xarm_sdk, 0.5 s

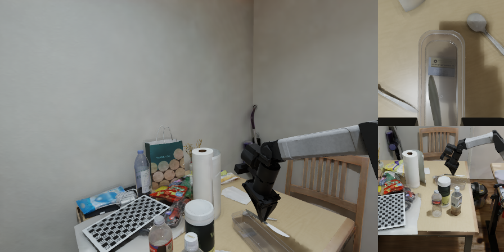R 467 -72 121, 34 -11 -93, -28 -96 1, 9. Camera 156 441 518, 80 -58 -14, -59 -80 -4
arm.set_servo_cartesian([467.1, -72.1, 121.3, 179.4, -21.1, -16.3])
arm.set_gripper_position(100)

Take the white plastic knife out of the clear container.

arm.set_servo_cartesian([458.8, -97.2, 113.4, 179.5, -20.6, -32.3])
arm.set_gripper_position(0)
